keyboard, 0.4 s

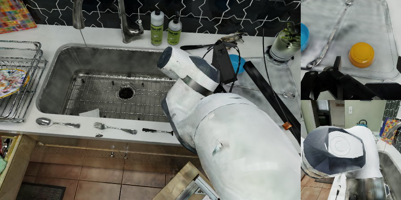R 300 632 382, 76 64 6, 8 0 -100, 88. Camera 1012, 0 88 48, 100 0 0

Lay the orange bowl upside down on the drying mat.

> f2
